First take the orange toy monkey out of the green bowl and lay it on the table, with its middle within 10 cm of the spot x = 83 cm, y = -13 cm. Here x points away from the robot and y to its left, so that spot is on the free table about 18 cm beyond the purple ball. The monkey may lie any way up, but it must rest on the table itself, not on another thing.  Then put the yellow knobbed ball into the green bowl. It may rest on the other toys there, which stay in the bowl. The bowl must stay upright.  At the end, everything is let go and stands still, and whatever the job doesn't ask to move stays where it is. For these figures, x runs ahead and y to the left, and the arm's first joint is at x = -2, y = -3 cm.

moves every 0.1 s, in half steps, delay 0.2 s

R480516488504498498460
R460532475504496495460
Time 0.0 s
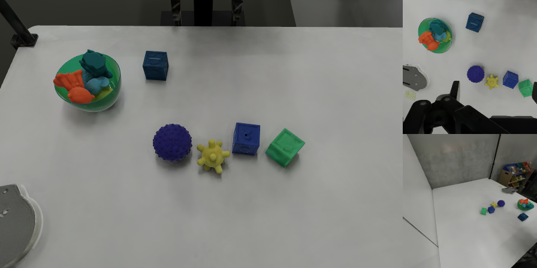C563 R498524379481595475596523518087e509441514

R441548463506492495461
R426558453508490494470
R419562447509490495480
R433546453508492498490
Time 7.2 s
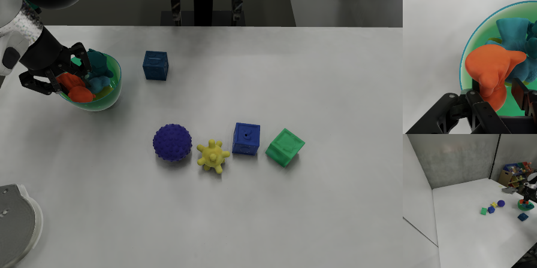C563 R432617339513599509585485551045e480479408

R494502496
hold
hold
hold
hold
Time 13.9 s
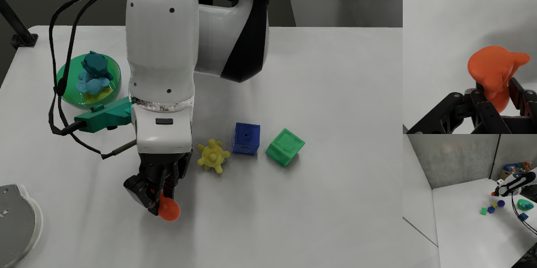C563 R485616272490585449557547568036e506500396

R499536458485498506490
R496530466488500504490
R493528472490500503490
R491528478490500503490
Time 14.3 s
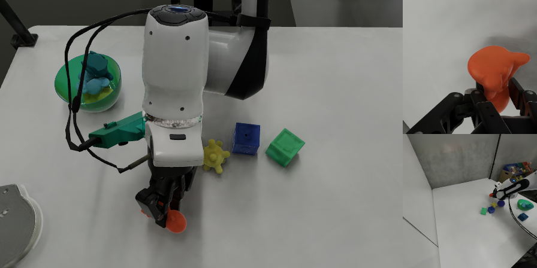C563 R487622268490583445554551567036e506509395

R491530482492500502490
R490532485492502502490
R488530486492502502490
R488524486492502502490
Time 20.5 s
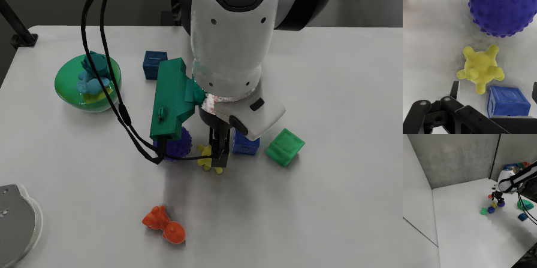C563 R511617305500600501504499600087e507483401

R497500490
R498498496
R500496500
R501496502
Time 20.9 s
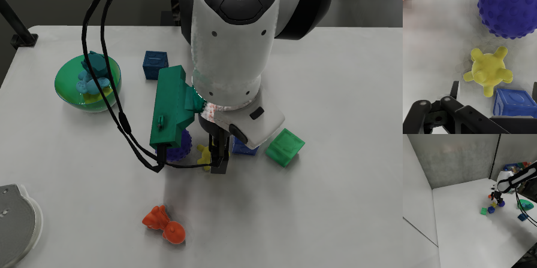C563 R510619303500600500504500600087e508486400

R500498504
R500498504
R500498504
R502498504
R503498505
R502498504
R502498504
R500516504
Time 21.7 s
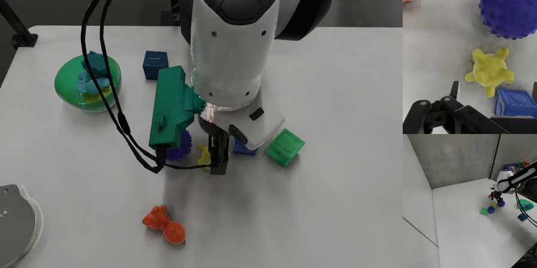C563 R510618303499600500504500600087e508486400

R499536503
R499536503
R499544498
R500544491
R499542485
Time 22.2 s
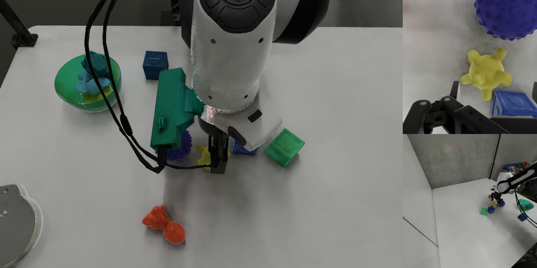C563 R510621304500600502505498600087e508487399

R499540480493498499500
R501536479493498499500
R500532478493500499500
R500530478
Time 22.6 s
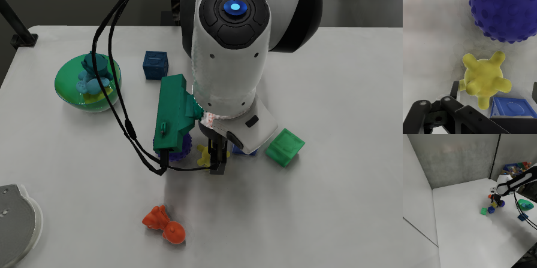C563 R510626306500600503504497600087e508490398

R500528478
R499528480
R499524480
R499518480
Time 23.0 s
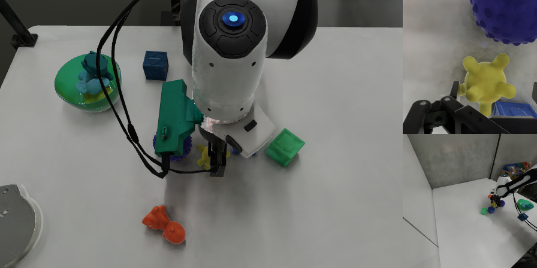C563 R510629305500600502504498600087e508493398

R499512480
R499510480
R499508480
R499510485
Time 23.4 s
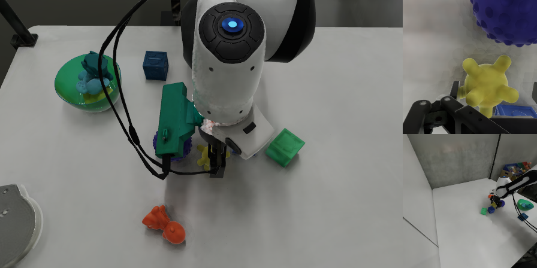C563 R510631305500600502504498600087e508494397

R499508489
R499504494
hold
hold
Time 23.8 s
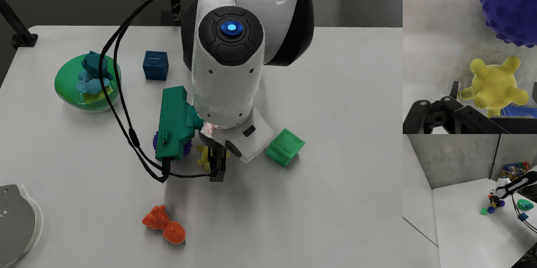C563 R510632303500600500504500600087e508495397

hold
hold
hold
hold
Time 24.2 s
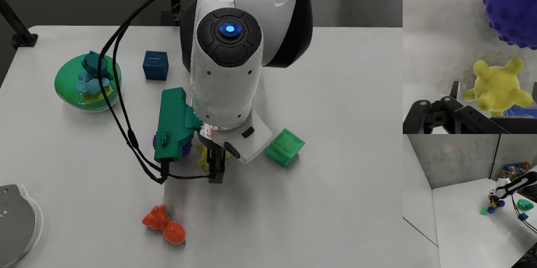C563 R510632303500600499504501600087e508496397

hold
hold
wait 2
R499498503501500502460
R499498503501500502460
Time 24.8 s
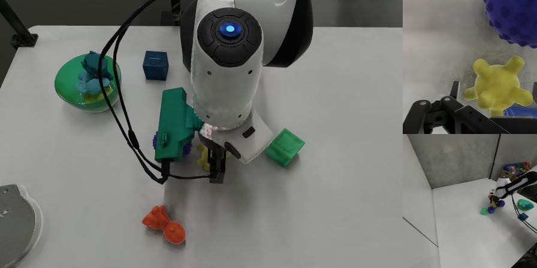C563 R510632303500600499504501600087e508496397

R499498503503500501460
R500498504502500499460
R500498504502500499460
R500498504502500499460
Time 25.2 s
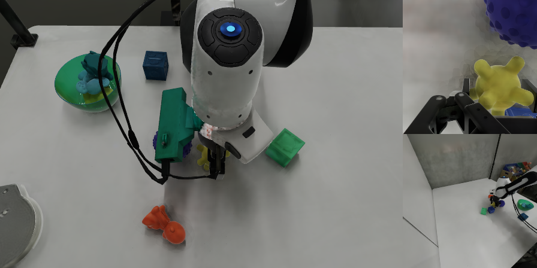C563 R510632302500600499504501600065e508496397

R500498504502500499460
R500498504502500499460
R500486504
R500474504
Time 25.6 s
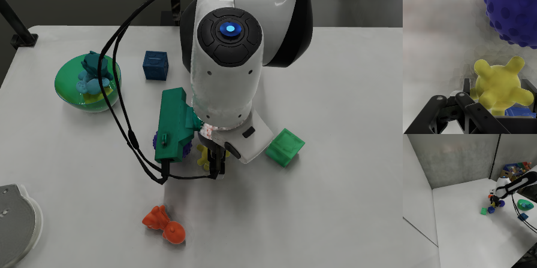C563 R510632302500600499504501600064e507496397

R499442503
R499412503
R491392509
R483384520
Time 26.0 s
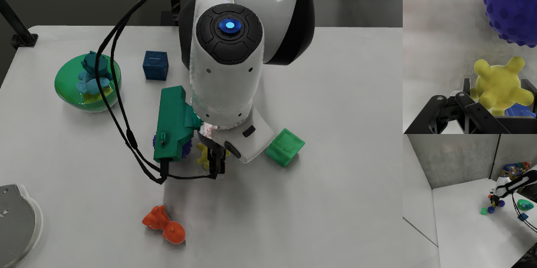C563 R510630302500600500504500600064e507495397

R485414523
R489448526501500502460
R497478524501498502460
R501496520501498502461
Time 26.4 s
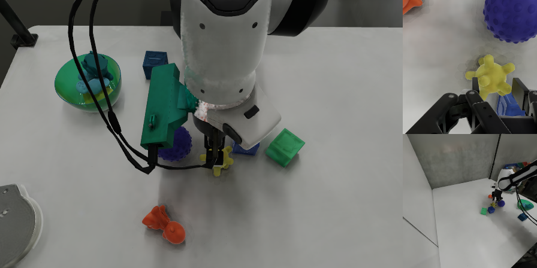C563 R508615301500600500505500600042e506485400

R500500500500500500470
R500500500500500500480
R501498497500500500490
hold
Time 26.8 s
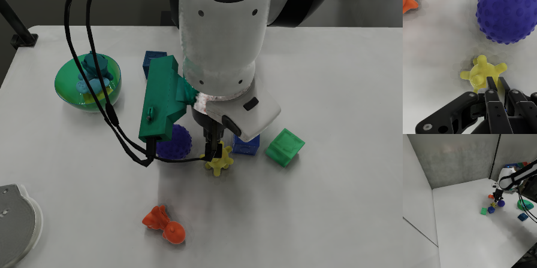C563 R508614303500600501504499600005e506482401

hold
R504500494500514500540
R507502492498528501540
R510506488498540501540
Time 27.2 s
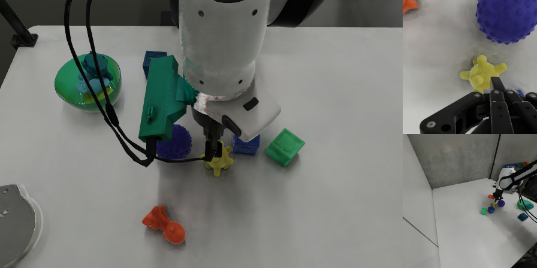C563 R508614303500600501505499600001e506482401

R511510487498544501540
R507516487498548501540
R504520487498548501540
R502520486498534501540
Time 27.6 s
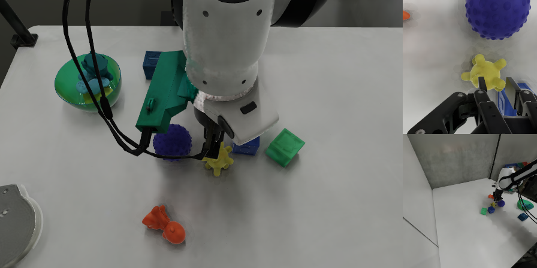C563 R509614303500600501523499597035e507482401

R502518486496522502539
R500514482496512500530
R500510482496506500521
R499508480496504500512
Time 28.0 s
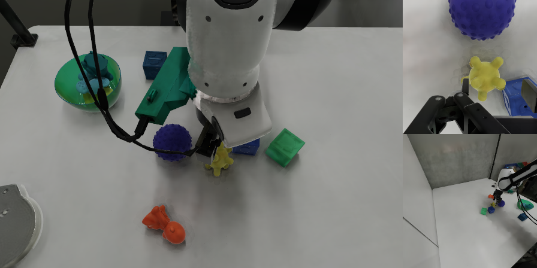C563 R509615304500600502538499592071e508483401

R499508480
R500508482
R502508486
R502506490
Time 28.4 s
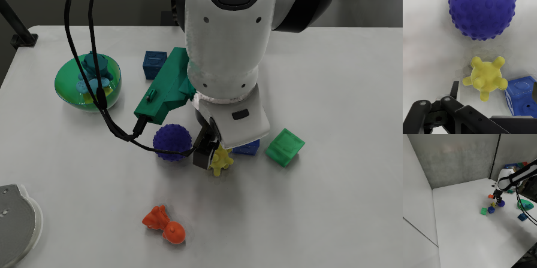C563 R509615303500600501540499592087e509483401

R500504496
hold
hold
hold
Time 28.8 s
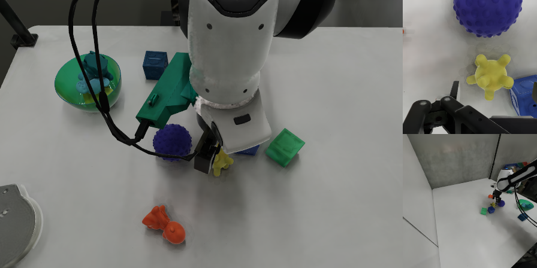C563 R510616302500600500540500592087e510485400

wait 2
R500520504
R498540505
R498540505
R497546504
R497544499
R498540496
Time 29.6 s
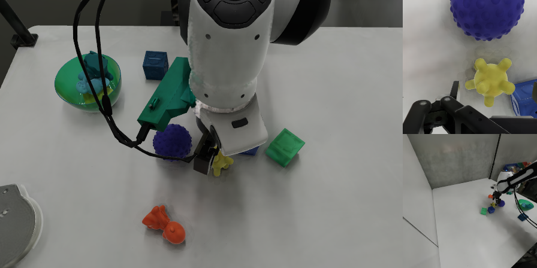C563 R509620302499600500540500591087e510487399

R499536494
R499532494
R499526494
R499524494
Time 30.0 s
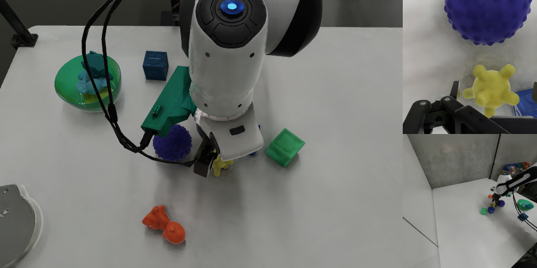C563 R509626303499600500540500592087e510491398

R499522494
R499522494
R500518496
R500514496
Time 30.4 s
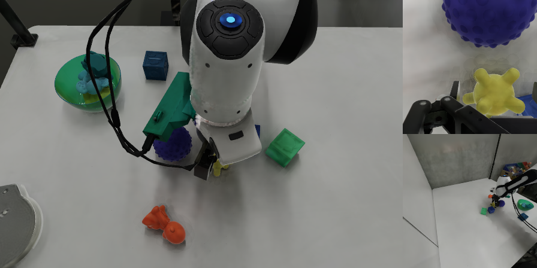C563 R509630303499600500540500592087e510494397

R498508496
R498504496
R498502496
R498502496
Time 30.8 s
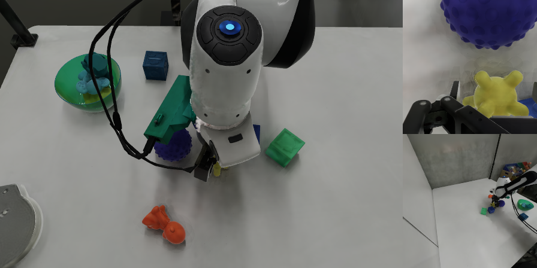C563 R509631303499600500540500592087e510495397

hold
hold
hold
R504500500
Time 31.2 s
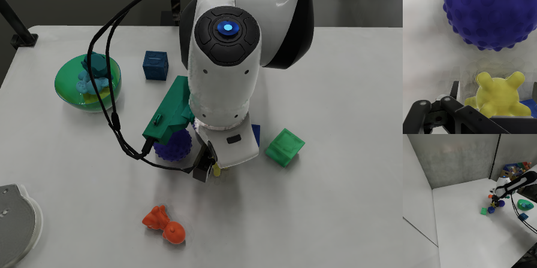C563 R509631302499600500541501591087e510496397

hold
hold
hold
hold
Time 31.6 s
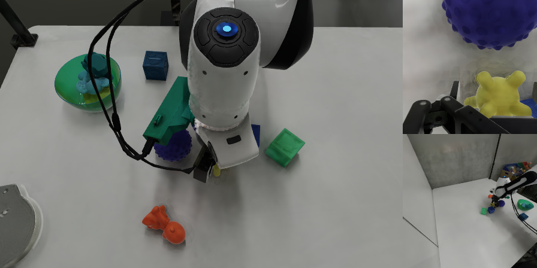C563 R509632302500600500541500591087e509496397

R498500501500498500460
R498500501500498500460
R498500501500500500460
R498500501501500502460
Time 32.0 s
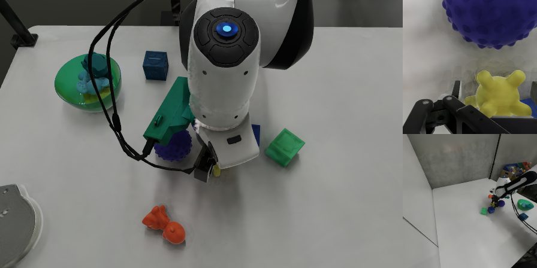C563 R509632302500600500540500592079e509496397

R500500500501500502460
R501500502500500500460
R501500502500500500460
R501500502500500500461
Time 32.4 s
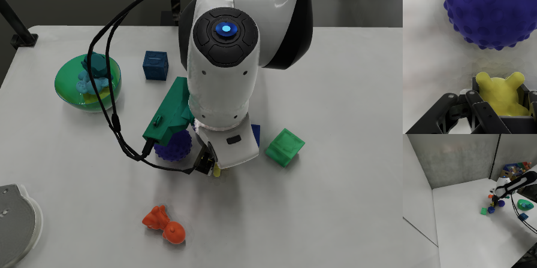C563 R509632302500600500540500592042e509496397

R501500502500500500461
R501500502500500500461
hold
hold
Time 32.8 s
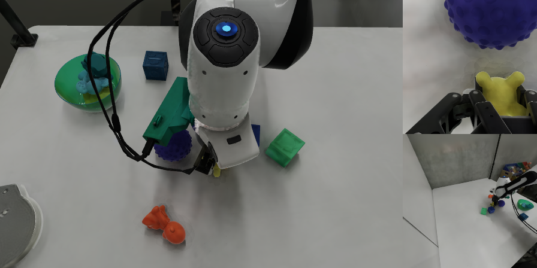C563 R509631302500600499540501592039e509495397

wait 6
R499488503
R499474503
R499442503
R500410504
R491386514
R483372524
R482402532
R485434532507500501490
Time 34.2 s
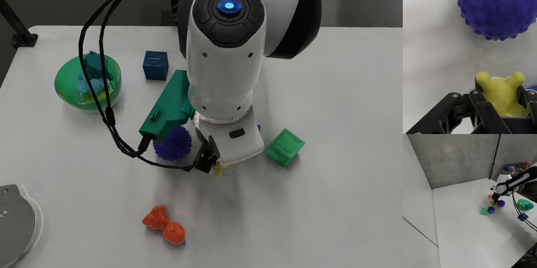C563 R509623300500600497540503592039e509491398

R491466531507500501490
R496484527506500499490
R496490522
R496486518
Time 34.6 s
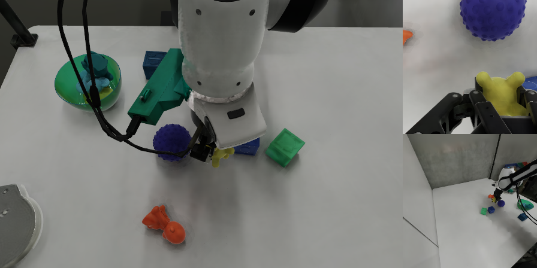C563 R508614301500600498540502592039e508483401

R497484513
R497484508
R500488504
R499496503
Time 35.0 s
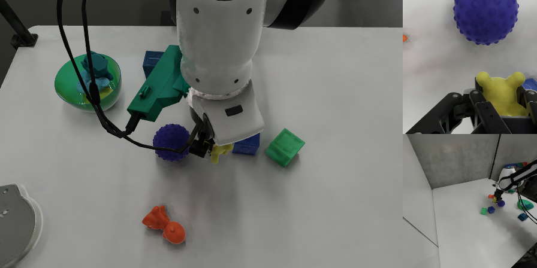C563 R507614303500600499540501592039e508482401

hold
R500504500
R501504497
R500504496
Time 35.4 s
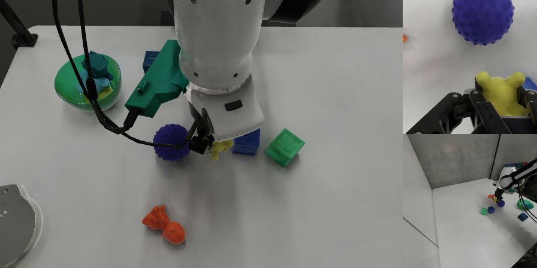C563 R507612304500600500540500592039e508480402

R500502496
R500502496
R500502496
R500502496
R500502496
R491478500500504500490
R482456505500510500490
R452432520501516497490
R427414542502524495490
R413422558504526494490
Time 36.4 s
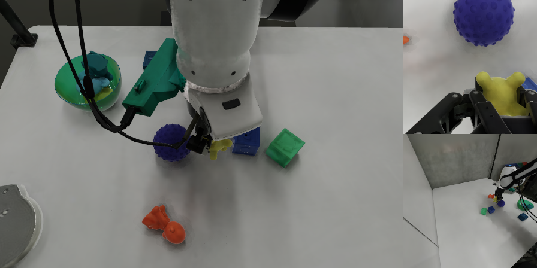C563 R506610303500600500541500591039e507479403

R413434567504526494490
R425450568504524494490
R433464566504522494490
R435472565503522492490
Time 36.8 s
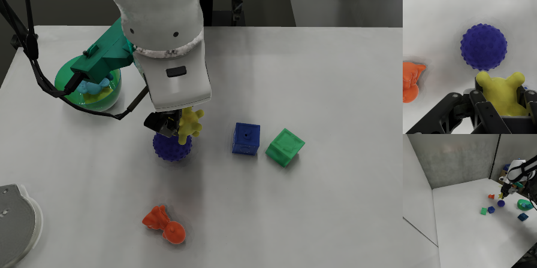C563 R491600308502600500550500586039e501471407

R433476562503520492490
R427480560501520493490
R425482559502520495490
R426484556502520495490
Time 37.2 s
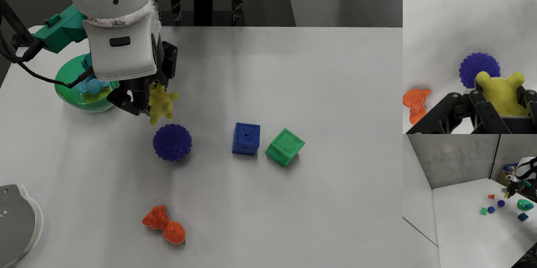C563 R480597316504600501559497581038e496466412

R427488555501520493490
R426492554499520494490
R426494554499518494490
R425500552499518494490
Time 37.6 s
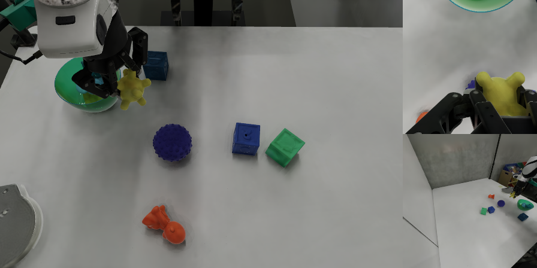C563 R467596323507600502566495575038e491463415

R425506550499520494490
R425510547499520494490
R429522546499520494490
R432534542500520496490
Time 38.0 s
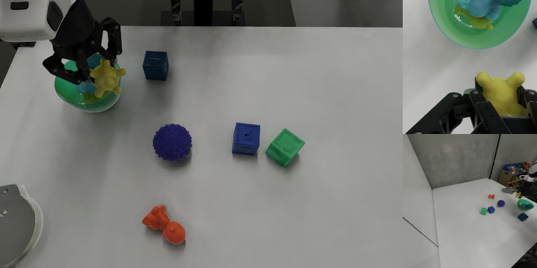C563 R454597330509600502572492569038e486462417

R435544536498520496490
R451562523498516496490
R467570510496514497490
R480570501497512499490
